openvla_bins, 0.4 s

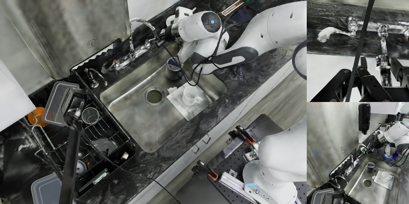R 21 -279 1099, -48 -6 88, -68 66 -32, 40. Camera 1209, 1 -46 -89

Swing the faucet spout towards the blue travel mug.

130 116 135 128 127 122 118
